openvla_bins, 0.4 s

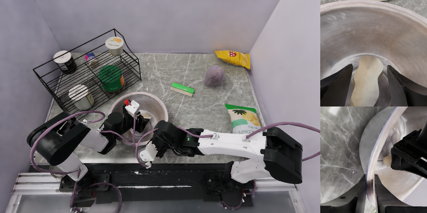R -23 135 803, -63 18 76, -53 -81 -24, 15. L -83 45 888, 63 -49 60, 77 51 -39, 60. Camera 861, 2 -51 -86

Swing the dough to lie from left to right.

128 128 128 128 128 128 20 116 143 126 101 106 142 216
